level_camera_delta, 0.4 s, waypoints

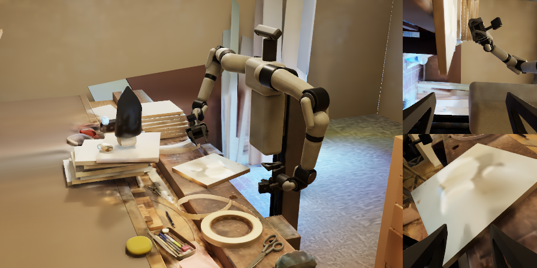R -2 770 1995, 23 39 -89, -94 34 -9, 45. L 259 786 1689, -60 -1 80, -5 -100 -5, 74. Camera 913, 0 34 94, 100 0 0

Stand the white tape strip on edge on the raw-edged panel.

R469503505505481511499 L500500500500500500499
